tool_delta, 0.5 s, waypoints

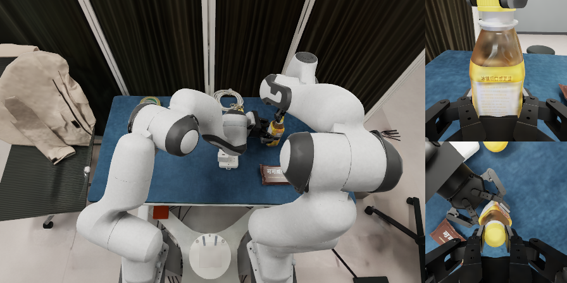R 298 903 648, -2 100 0, 61 1 79, 28. L 301 1024 646, 93 34 11, 12 0 -99, 53. Camera 1118, 1 87 50, 100 -1 0

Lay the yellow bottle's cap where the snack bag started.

R496502474500498468473 L501501501500499500460
